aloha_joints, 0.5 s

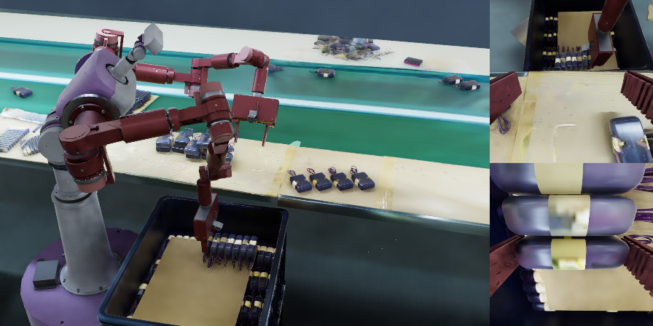R joints 52 94 -51 -94 93 39 114, 332 -182 -142, 2 -1 -100, -34 -94 0, 87. L joints -33 87 -31 -67 -98 87 51, 505 -15 164, -25 -60 -76, -93 37 1, 92. Camera 266 -1612 1173, 11 82 -56, 99 -14 0
[-0.570, 1.525, -0.546, -1.161, -1.703, 1.522, 0.883, 1.00, 0.910, 1.643, -0.897, -1.645, 1.621, 0.681, 1.995, 0.94]

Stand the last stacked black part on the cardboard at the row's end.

[-0.570, 1.525, -0.546, -1.161, -1.703, 1.522, 0.883, 1.00, 0.909, 1.640, -0.896, -1.642, 1.622, 0.682, 1.987, 1.00]
